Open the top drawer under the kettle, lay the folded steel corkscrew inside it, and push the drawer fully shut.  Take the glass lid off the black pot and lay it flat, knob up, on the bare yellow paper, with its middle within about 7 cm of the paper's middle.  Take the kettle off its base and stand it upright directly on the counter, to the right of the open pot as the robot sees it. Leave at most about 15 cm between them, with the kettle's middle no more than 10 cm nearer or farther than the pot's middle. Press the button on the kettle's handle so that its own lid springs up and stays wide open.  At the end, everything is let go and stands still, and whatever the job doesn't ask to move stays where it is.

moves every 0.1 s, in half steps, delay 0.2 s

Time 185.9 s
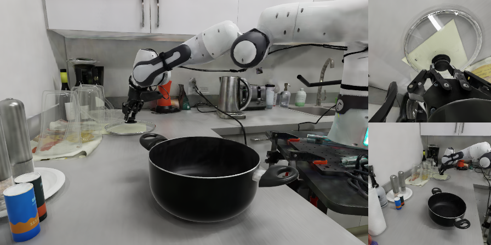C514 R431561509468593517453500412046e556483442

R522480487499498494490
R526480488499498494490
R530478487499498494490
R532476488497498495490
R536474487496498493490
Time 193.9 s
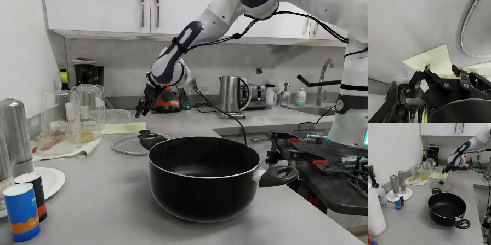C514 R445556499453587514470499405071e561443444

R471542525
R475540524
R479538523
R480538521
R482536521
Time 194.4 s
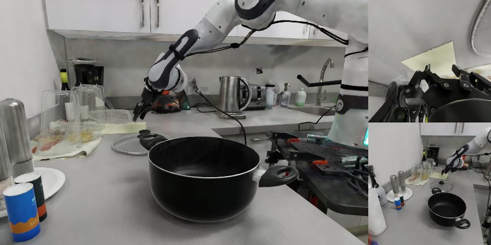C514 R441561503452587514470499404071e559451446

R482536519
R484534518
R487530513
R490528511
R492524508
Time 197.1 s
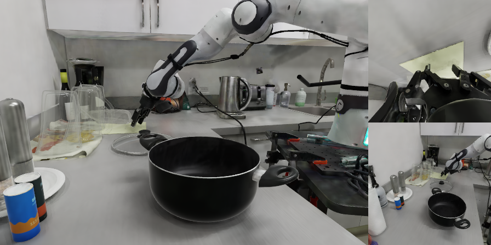C514 R439568507452587514471500404071e558461447

R495522503
R491514504
R499510502
R506510501
R512510497
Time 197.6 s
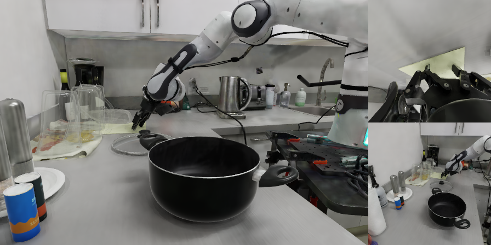C514 R439571506452587514471500404071e558463447

R519510495
R525510494
R531510493
R539510491
R542510488
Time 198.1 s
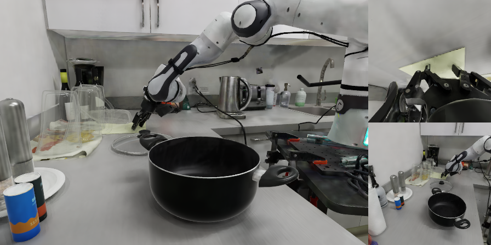C514 R439571507451585516470500405071e558463447

R540510488499496494500
R542512486499496494500
R542510486499496494500
R539512484499496494500
R536512487499496494500
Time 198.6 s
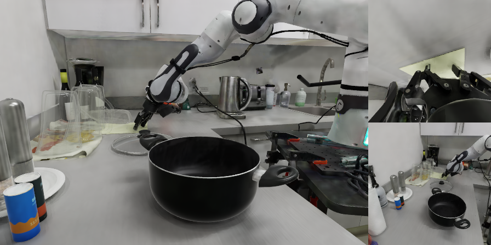C514 R442571507450585517469500405071e558461448

R532512488499494494500
R528512489497494495500
R526510490497494495500
R524510490499496494500
R522510491499496494500
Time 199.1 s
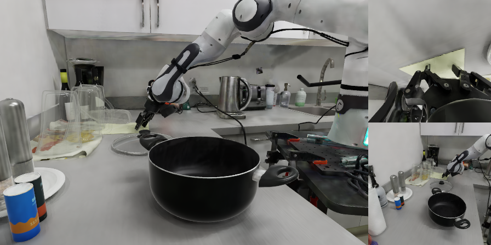C514 R443571506450585517469500405071e559459448

R517510492499498494500
R515510494
R511510495
R510510498
R506510499
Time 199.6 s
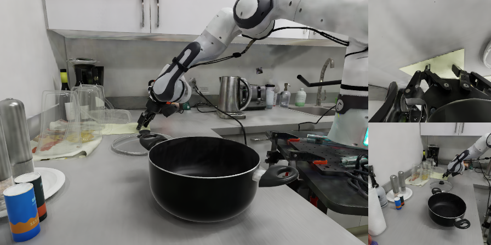C514 R445571505451586516470500404071e560457449

R506510501
R504510501
R504510501
R504510501
R504510501
R504510501
R504510501
R504510501
R504510501
R510510498
R513510495
R519510492
R520510491
R517510492
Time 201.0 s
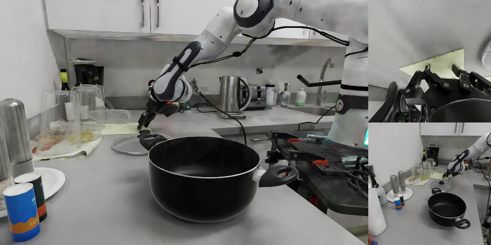C514 R446571505451586515471501404071e560456449

R513510495
R509484496
R509456494
R514432472
R515406451500502500500
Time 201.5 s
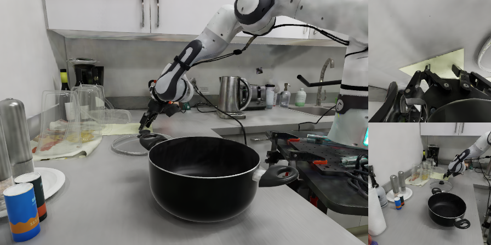C514 R449571503452587515471501404071e560453449

R513398435
R514400421500506502500
R516412420500508502500
R520424419500510502500
R520430421501510504500
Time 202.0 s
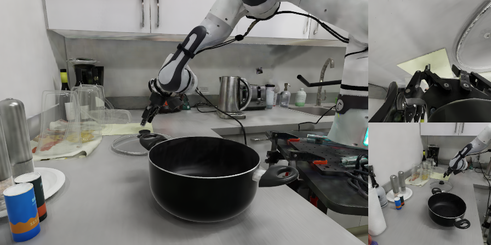C514 R453562492455588513474500404071e562440445

R517434424501510504500
R515440423501510506500
R510446420501510506500
R506452421502510508500
R503460417502508508500
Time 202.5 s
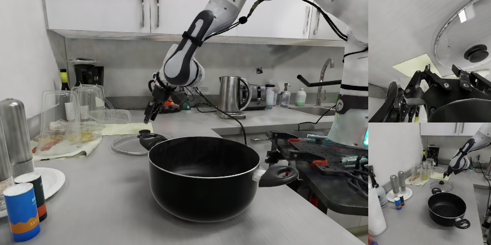C514 R460556476457590512473500404071e564427435

R498466422502508508500
R495470433502508510500
R488470447502508510500
R482468459502508510500
R476468469502508510500
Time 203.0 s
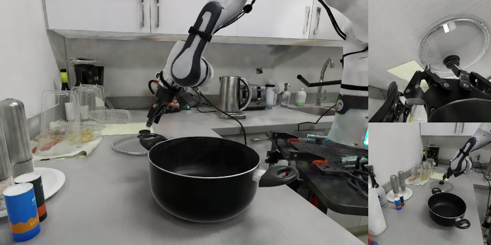C514 R466556459459590513472501404071e564421425

R472466476503508512500
R469466481501508512500
R467466483501506512500
R466466485500506510500
R463466484500506510500
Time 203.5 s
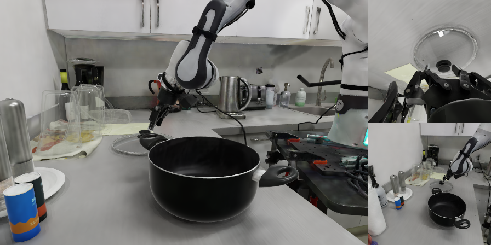C514 R469557453459590513472501404071e564420421

R463466482500508510500
R462466486501508512500
R459466493503506512500
R459466499503506512500
R459464501501506512500
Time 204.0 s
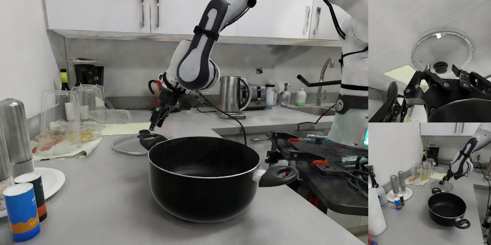C514 R470557449459590513472501404071e564419419

R457464502501506512500
R457464502500506510500
R461470499500506508500
R469480499499504506500
R480494501
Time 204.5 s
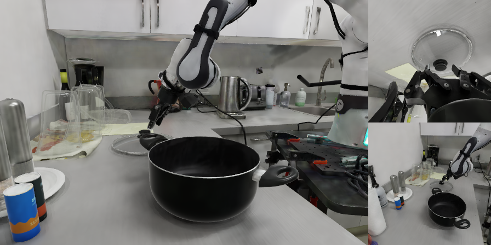C514 R468554450457589514470501404071e564419418

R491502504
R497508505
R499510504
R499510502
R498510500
